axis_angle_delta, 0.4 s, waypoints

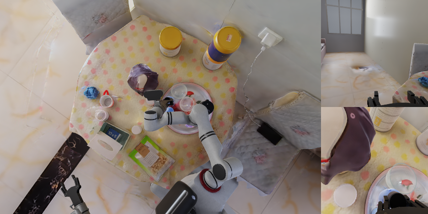R 378 -341 150, 3 -43 -90, -71 -65 28, 34. L 515 320 213, 92 -28 -28, -28 -96 5, 63. Camera 305 -203 1534, 6 -6 -100, -78 -63 -1

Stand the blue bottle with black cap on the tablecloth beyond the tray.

right position: 4.1 -1.0 4.1; rotation: 0.02 -0.05 1.00 14.8; gripper: 0.0
